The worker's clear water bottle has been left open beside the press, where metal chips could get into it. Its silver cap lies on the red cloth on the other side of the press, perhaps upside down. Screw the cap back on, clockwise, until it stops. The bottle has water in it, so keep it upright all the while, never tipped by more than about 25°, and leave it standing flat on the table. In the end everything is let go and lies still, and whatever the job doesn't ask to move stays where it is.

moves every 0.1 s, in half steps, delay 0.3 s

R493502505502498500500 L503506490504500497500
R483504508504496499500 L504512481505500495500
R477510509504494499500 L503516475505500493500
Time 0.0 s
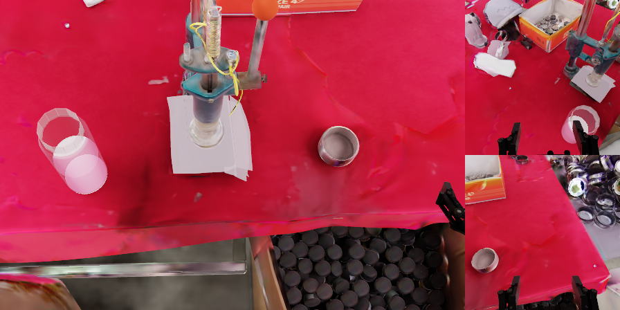C570 R595692309512559580599502484070e569685184 L431663337554559560575499433071e393661224

R477512509502494502500 L503516475507500493500e513500448
R477512509502494502500 L504518473507500493500e513496444
R477508511504494499500 L502522471505500495500
R475510511504492499500 L504518473505500493500
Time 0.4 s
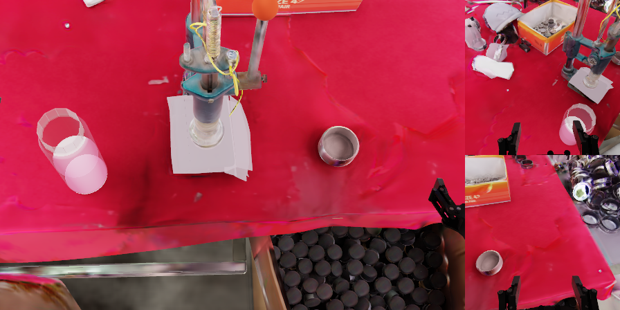C570 R592692311510556582599502487070e569685184 L432665333557554562574499433071e396663219

R485508506 L502512484
R486508504500496502500 L502512486503500496500
R481508509502496502500 L504514481507500495500e517496459
R475510511504494499500 L505522475507500493500e522494453
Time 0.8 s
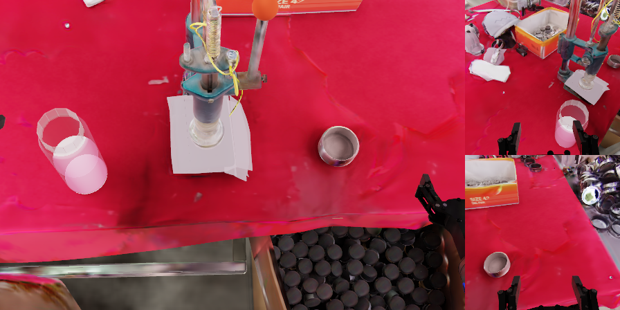C570 R588694313506554584600502491070e569685183 L433668328559549564574499433071e400664209

R475510511504494499500 L504526473505500493500
R477512509504494501500 L505522475505500493500
R477510509504494501500 L505520475505500493500
R477512509502494500500 L505520477505500493500
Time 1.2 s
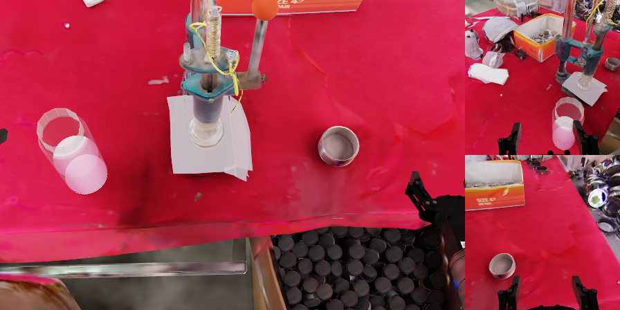C570 R584694315504552586600503494070e569685183 L433670325561543567574500433071e404664203

R477512511504494499500 L503524479505500493500e518492467
R477512511504492501500 L504526481507500491500e516488470
R477514509502492502500 L502530482505500491500
R479512511504494499500 L502530482505500493500
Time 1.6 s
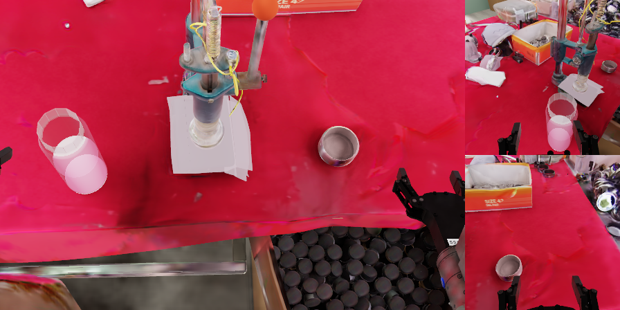C570 R580696317500548588600503499070e569685182 L435674320563536569574500432071e410665196

R477510511504494499500 L504528481507500493500
R477512511504494499500 L504528481505500491500
R481510511504494499500 L502524484503500494500e508492483
R481514509502494500500 L502526488505500493500e502490488
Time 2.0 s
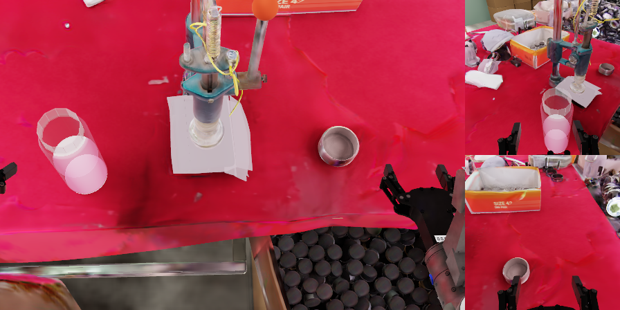C570 R576698320496546589600503503070e569685182 L435679317565528570573501432071e414664191

R483516510504494499500 L501532490505500493500
R481516511504494499500 L501534490505500493500
R483518508504494499500 L503530492507500493500
R481516511504492499500 L503528494507500491500e500498498
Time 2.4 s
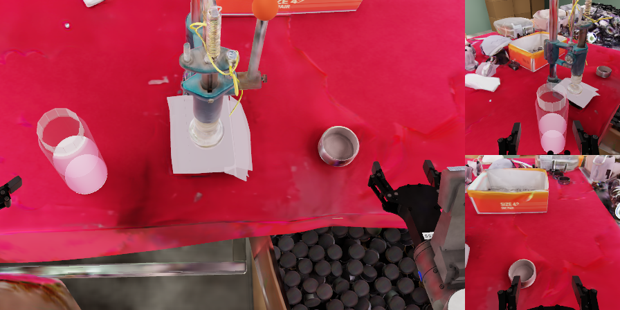C570 R573700321493543590600503507070e569685183 L435683315566523571573500432071e416663189

R483520508502492500500 L503528494507500491500e492496499
R485516508504494499500 L501530490505502495500
R487518508504494499500 L501530494505500495500
R487520508502494500500 L502530498505500493500
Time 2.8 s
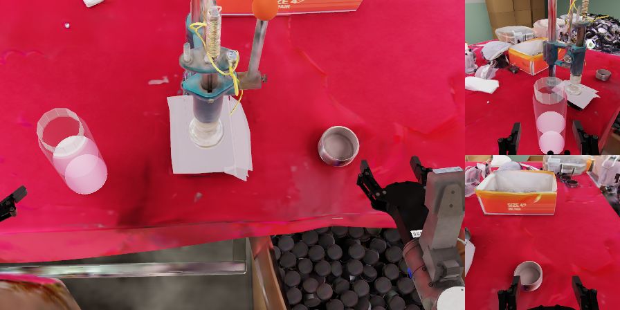C570 R569703324488540591599502512070e569685183 L436689313567514572573500432071e419664189

R489520508504494499500 L504530497505500493500e491502509
R487520508504494499500 L502528498505500493500e485498510
R489524508502494500500 L501532496503502496500
R487520508504494499500 L501532496503502496500
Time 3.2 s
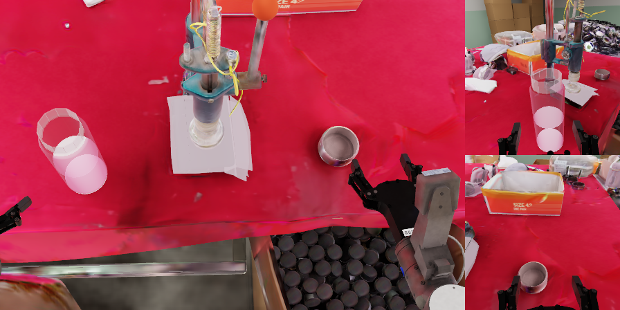C570 R567706325485537592599502515070e570685184 L436694312568510573573500432071e419665189

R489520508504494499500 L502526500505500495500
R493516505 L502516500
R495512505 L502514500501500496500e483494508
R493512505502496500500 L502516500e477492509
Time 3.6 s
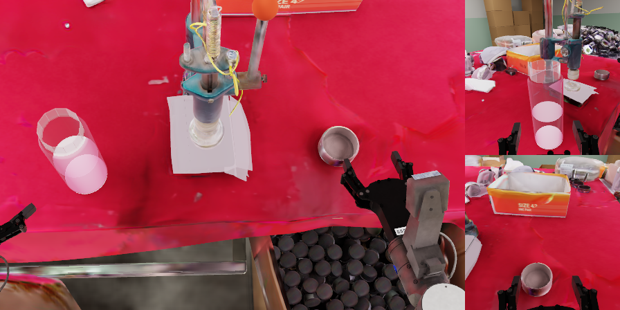C570 R564711327481534592598501520070e570685185 L436701311569504573573501431071e417666192

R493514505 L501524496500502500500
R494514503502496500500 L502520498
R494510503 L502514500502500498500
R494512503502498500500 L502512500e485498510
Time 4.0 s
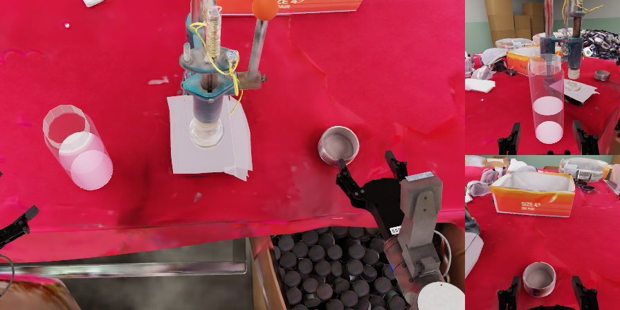C570 R563713328480533592598501521070e571685186 L436704311568502573573500432071e416666193

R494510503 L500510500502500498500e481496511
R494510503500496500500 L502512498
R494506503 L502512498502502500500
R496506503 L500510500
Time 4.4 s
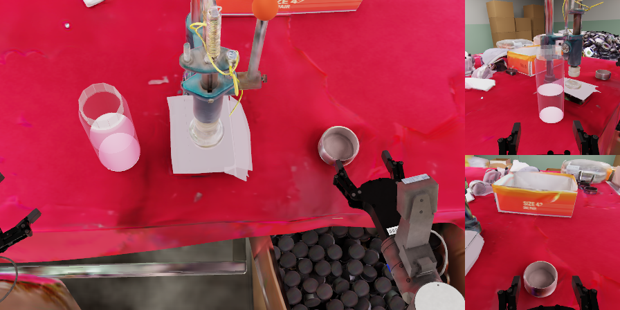C570 R562715329478532592597501523070e571685187 L436707311568500573573500432071e415667194

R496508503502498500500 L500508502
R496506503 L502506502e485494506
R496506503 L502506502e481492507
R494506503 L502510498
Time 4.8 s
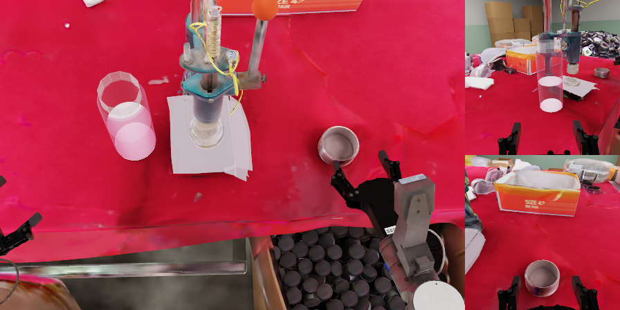C570 R562716329477531592597500524070e571686188 L436709310569500573573500431071e414667196

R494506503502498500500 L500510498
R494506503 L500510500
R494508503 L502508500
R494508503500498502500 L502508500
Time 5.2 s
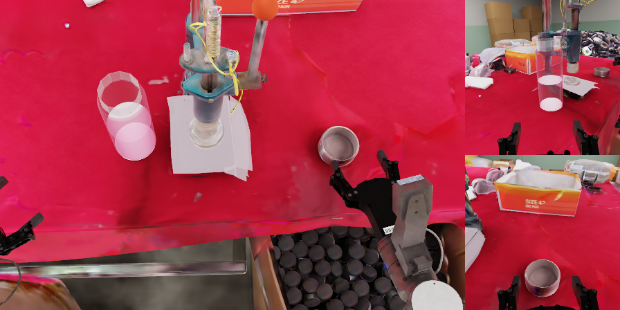C570 R562717330476530592597500525070e571686189 L436710310569500573573500431071e412667197

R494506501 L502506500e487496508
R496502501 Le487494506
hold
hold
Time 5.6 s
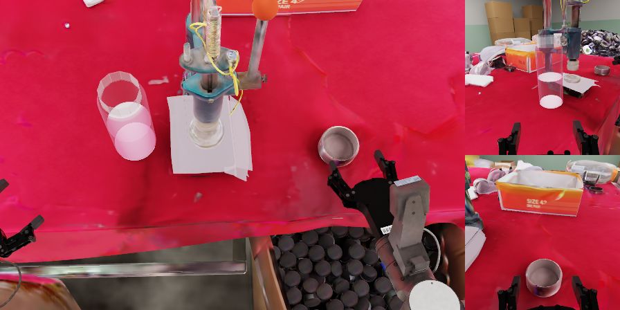C570 R561719330476530592597500526070e571686189 L436712310569499573573501431071e412667197

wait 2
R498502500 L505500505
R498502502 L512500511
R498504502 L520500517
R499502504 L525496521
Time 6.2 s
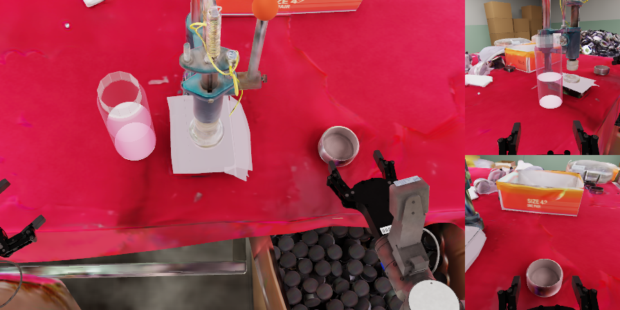C570 R561719330475530592597501526070e571686189 L436712310569500572572501431071e411666198

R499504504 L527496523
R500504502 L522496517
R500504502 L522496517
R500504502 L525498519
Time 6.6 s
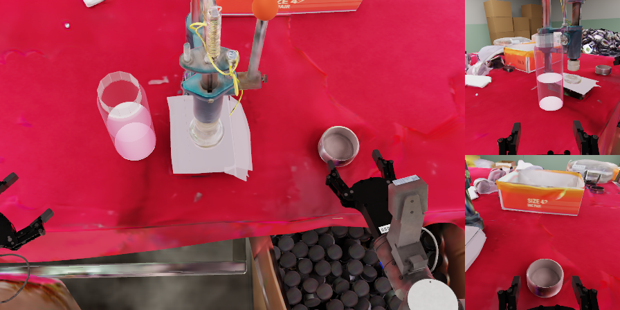C570 R560719331475530592597501526070e571686190 L440713314569500572572501431071e411668199

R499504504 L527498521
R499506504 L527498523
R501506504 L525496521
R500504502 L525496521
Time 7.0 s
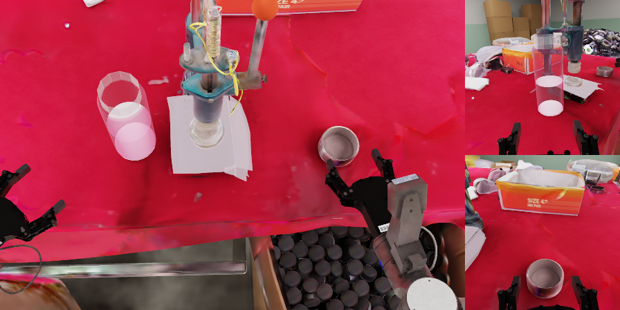C570 R560720331475530592597501526070e571686191 L444713317569500572572501431071e412669201

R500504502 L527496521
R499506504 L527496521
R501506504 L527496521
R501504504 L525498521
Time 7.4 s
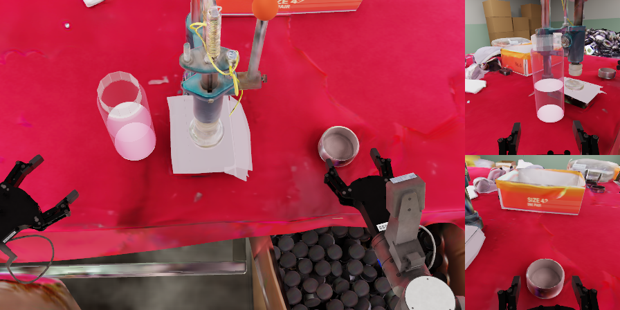C570 R560721332475530592597501526070e570686191 L449713321569500572572501431071e414671203

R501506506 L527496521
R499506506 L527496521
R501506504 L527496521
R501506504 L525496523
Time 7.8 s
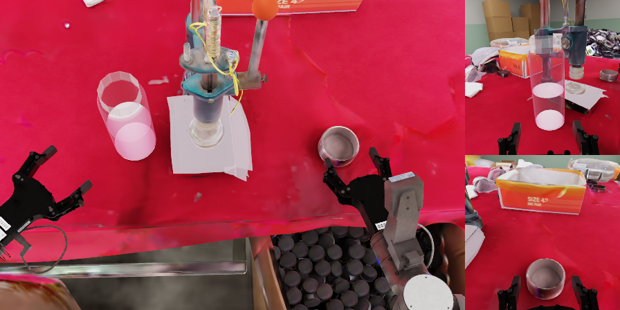C570 R560722332475530592597501526070e570686192 L453713324569500572572501431071e415673205

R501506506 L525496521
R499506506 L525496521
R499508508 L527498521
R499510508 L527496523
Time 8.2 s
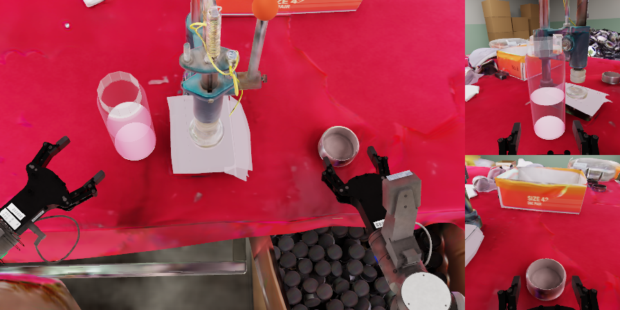C570 R560723333475530592597501526070e570686194 L458713328569500572572501431071e417675207

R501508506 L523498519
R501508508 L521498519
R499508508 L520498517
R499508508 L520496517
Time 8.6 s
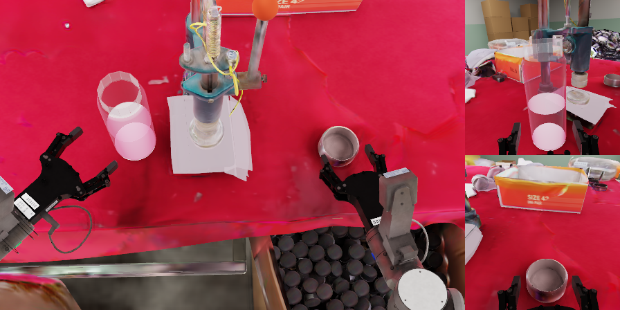C570 R559724335475530592597501526070e570686195 L462712332569500572572501431071e418677209

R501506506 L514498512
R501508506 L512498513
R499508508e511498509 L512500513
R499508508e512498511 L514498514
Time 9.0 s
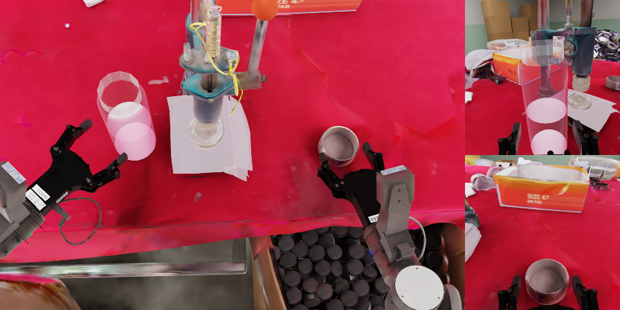C570 R559726336475530592597501526070e570686197 L465712335569500572572501431071e420679212

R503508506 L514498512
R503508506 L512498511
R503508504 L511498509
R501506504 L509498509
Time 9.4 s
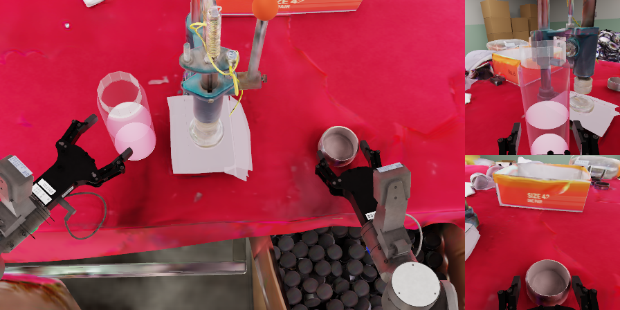C570 R558727337475530592597501526070e570686199 L467712337569500572572501431071e421679214

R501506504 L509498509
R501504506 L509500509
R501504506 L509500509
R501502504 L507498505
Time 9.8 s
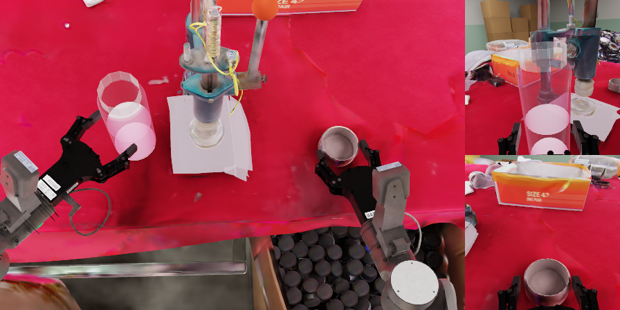C570 R558728338475530592597501526070e570686200 L469712339569500572572501431071e421680215

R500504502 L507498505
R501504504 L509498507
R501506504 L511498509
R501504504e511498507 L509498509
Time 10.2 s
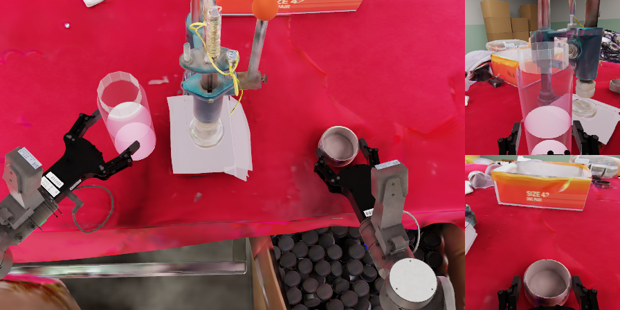C570 R558729339475530592597501526070e570686201 L470712339569500572572501431071e422681216

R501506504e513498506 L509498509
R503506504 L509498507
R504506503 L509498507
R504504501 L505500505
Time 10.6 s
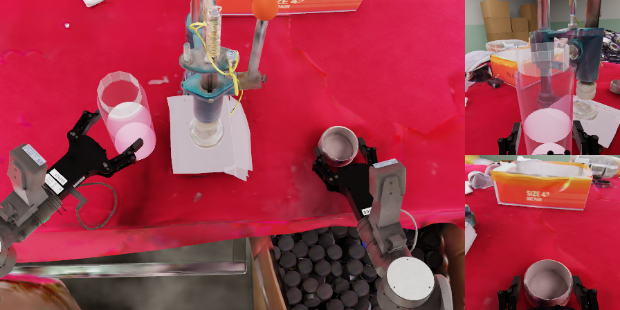C570 R557730340475530592597501526070e571686202 L471712341569500572572501431071e422681217

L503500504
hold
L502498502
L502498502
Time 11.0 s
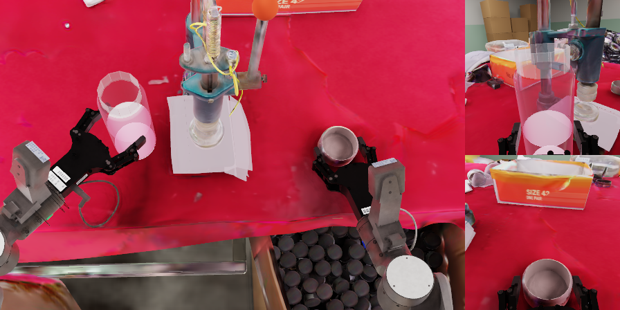C570 R558730340475530592597501526070e572686202 L472712341569500572572501431071e423681217

L502498502
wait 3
R500500500500500500460 L502500500500500498460
R500500500502500500460 L500500500500500498460
R500500500502500500460 L500500500500500500460
R500500500500500498460 L500500500500500500460
R500500500500498498460 L500500500500500500460
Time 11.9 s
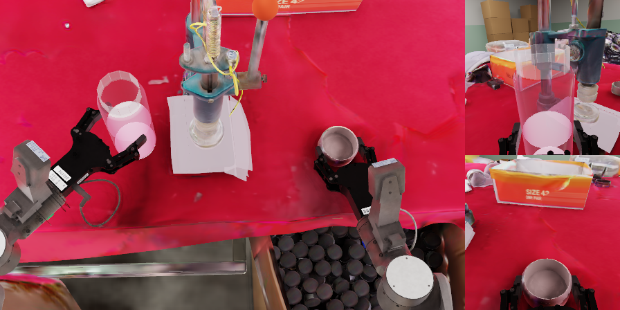C570 R558730340475529592597501526065e572686202 L472712342569499572572500431070e423681218

R500490498 L500496498
R502480498 L500492498
R499472496503496494490 L501488494
R501472494507494489490 L501482492
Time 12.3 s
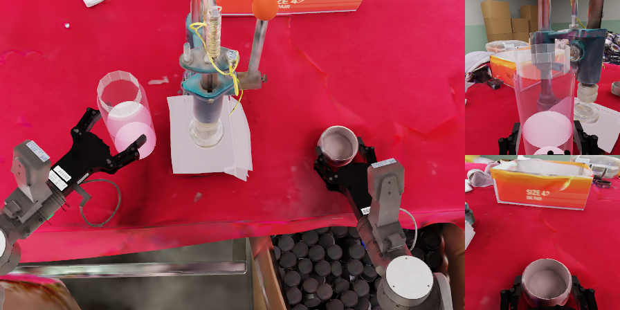C570 R558730340475530592596500526065e572685202 L472712342569499572572500431070e423681217

R499478494505494489490 L499480494
R497476494508490485490 L499476490504502499490
R497472494511486478490 L500476484
R501480496510488483490 L500478486
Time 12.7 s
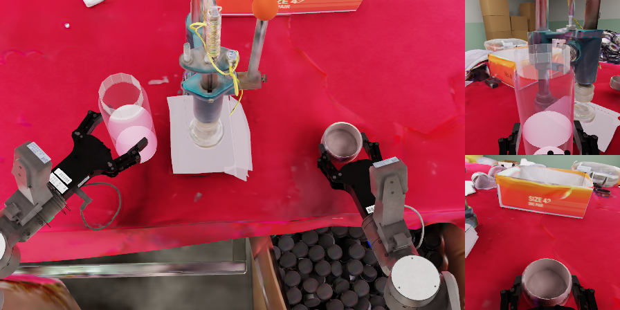C570 R558724339474528592596494529065e575685200 L473711340569501572572499431070e422681215

R499482496510488483490 L502482484502502498490
R499482496513486476490 L503484477502504498490
R500484498510490483490 L502486482
R502484498512490482490 L502488482504504499490
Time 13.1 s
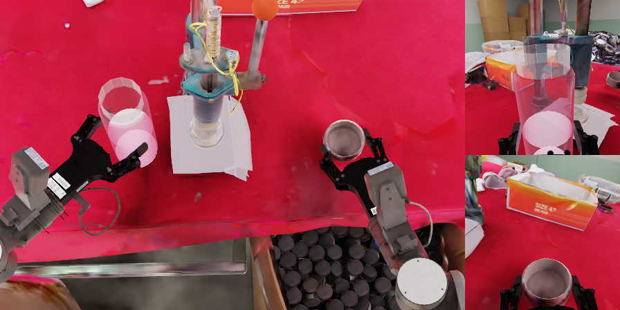C570 R558720339470525592591479536065e578684199 L473709337570500571571499430070e421680213

R499480496515486478490 L503486477504506499490
R502488498510490483490 L502488482
R502486498511492480490 L502488482504504499490
R499480496515488476490 L503486475504504499490
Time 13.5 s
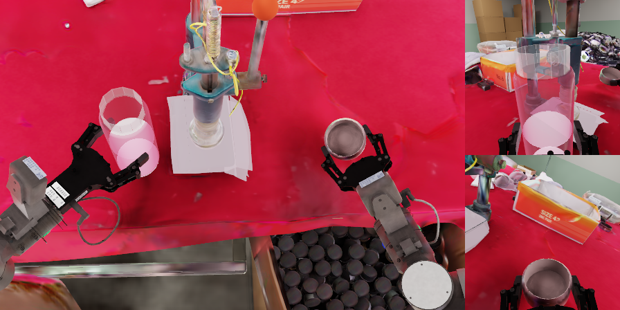C570 R557716338465521591583462541065e582683199 L474709332573500568568499427070e421678210

R501484496512490482490 L501488480
R504484497514490482490 L501488480504504499490
R499482494515488478490 L505488477504506499490
R503488496512492482490 L504490481
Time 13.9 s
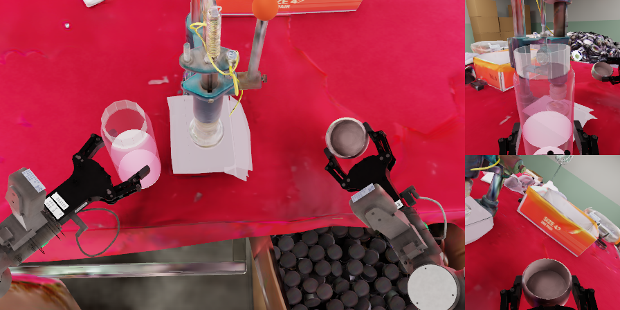C570 R558713337462519590574448542065e586681200 L475709327575501567567499425070e420677207

R501484496514492482490 L504490481504504499490
R501482496517490478490 L509488477504506499490
R502486498512492482490 L508488483
R501486496512492482490 L510490483502504498490
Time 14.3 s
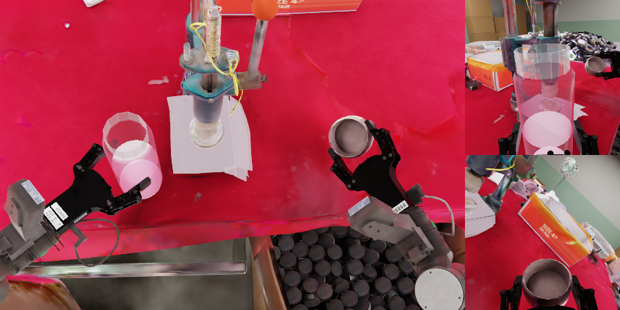C570 R558710336458515589563434541065e590680200 L476708323577500564564500423070e419675205

R501480494517490478490 L513490480502506498490
R501484496514492484490 L512490482
R501486496514492484490 L514488486504504499490
R501484494519490477490 L520490483
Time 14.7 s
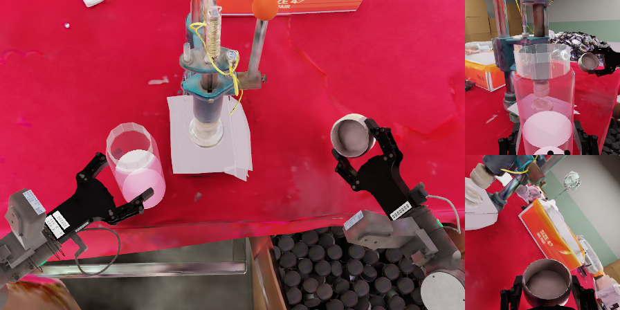C570 R558707335454512588549421537065e592678200 L478709319579500561561499421070e418674203

R503486496514492482490 L518490487504504499490
R503486496514494484490 L519490491502504498490
R501482494519492479490 L523488491502506498490
R501488496514494484490 L521488493
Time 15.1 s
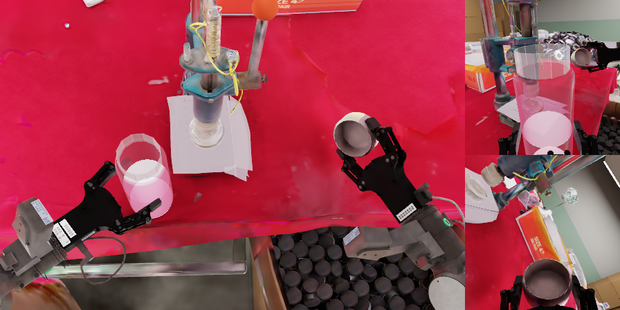C570 R558704334450509586537412530065e595677201 L481709316580500559559499420070e418674202

R503488496514494484490 L522488497504504499490
R501484494519492479490 L526488499504504499490
R503488496514494484490 L522486501
R503486496514494484490 L523486503504504497490
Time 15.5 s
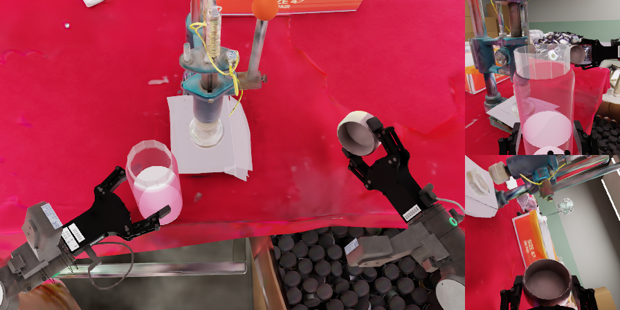C570 R558701333447505585524405521065e597676201 L485709314582501557557499418070e419674202

R501482494521492479490 L527488504504506497490
R501486496516494484490 L523490505
R503488494514494484490 L523490505502504500490
R503482492521494479490 L527490504502504500490
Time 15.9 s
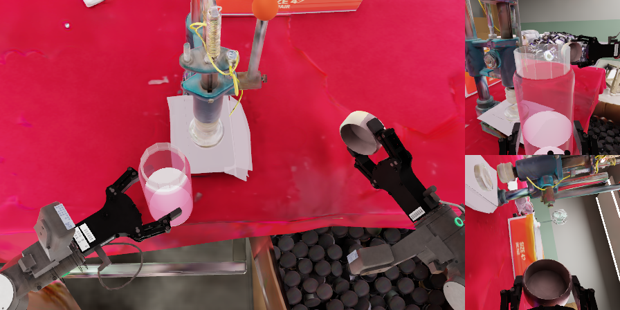C570 R558697332443501582510401508065e599674202 L490708313584500554554499416070e420675203

R503486496516496484490 L523486505
R501488496516496486490 L523486505504504497490
R501482494522494481490 L527488504504506497490
R503488496516496484490 L523488505
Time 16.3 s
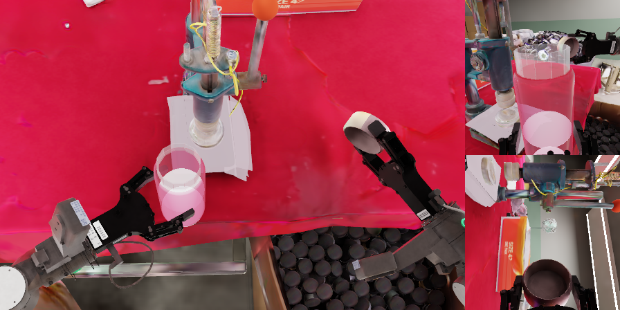C570 R559694331440498580498400497065e602672203 L494709313586501552552499414070e421676205

R504486497516496484490 L523490505502504498490
R501484494522496481490 L527490504502504498490
R503486496518496485490 L523488505
R503488494516496486490 L523488505504504497490
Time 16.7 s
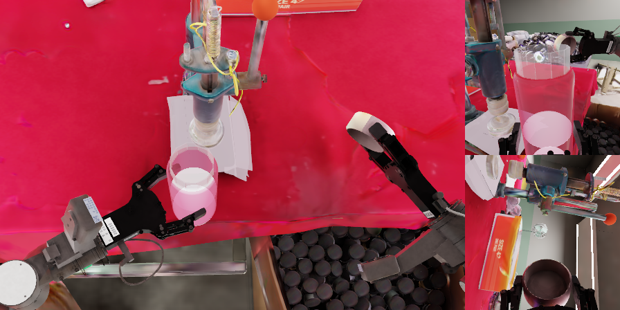C570 R559691330437495578487402483065e603671203 L498709313587500549549499413070e422678207

R503484494522496481490 L527490504504504497490
R501488496518498485490 L523490505
R501488496518498487490 L525490505502504498490
R501484492522496483490 L527490506502506500490
